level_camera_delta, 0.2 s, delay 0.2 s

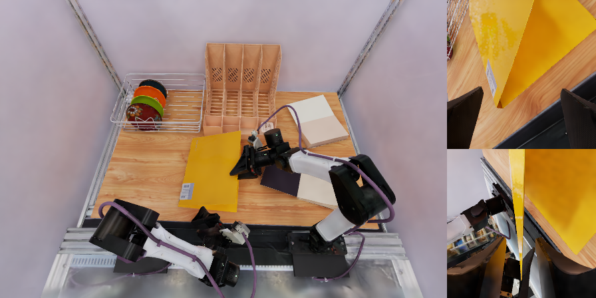R 36 743 335, -89 46 2, 46 89 -3, 35. L -52 766 180, 19 39 90, 54 72 -43, 82. Camera 855, -1 86 51, 100 1 0

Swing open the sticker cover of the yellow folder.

R499498500501500501499 L500500500500500500501
